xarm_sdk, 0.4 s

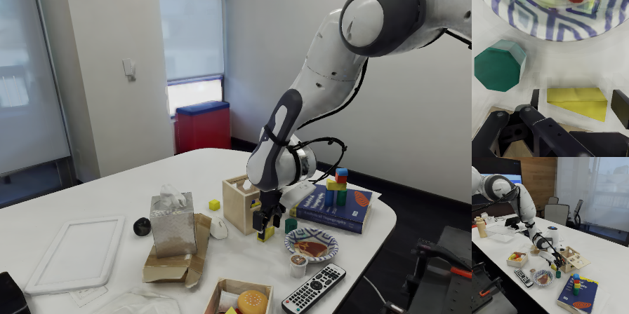R 614 -166 25, 4 -1 -100, 2 100 -1, 75. Camera 154 534 599, 60 -71 -36, -77 -64 -2
arm.set_servo_cartesian([613.7, -165.7, 25.0, -179.6, 2.5, 178.6])
arm.set_gripper_position(726)

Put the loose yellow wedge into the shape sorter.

arm.set_servo_cartesian([617.0, -165.5, 23.7, -179.8, 3.4, 178.4])
arm.set_gripper_position(727)
